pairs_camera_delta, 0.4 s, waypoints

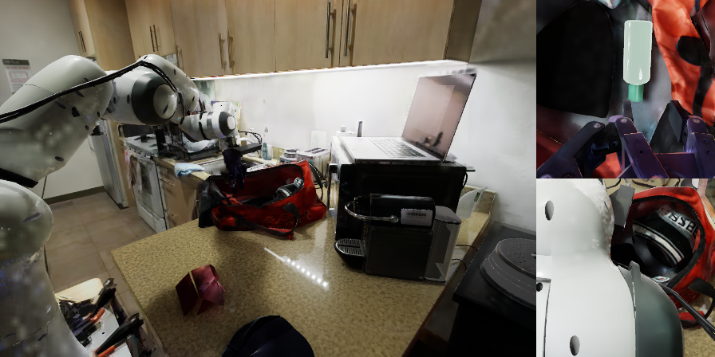R -125 41 1088, 16 96 24, -55 29 -78, 40. Camera 530, -2 -94 -33

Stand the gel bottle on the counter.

position x=+5 y=+19 z=+10 rotation rx=-0.4 ry=+1.2 rz=-0.1 grip=-1
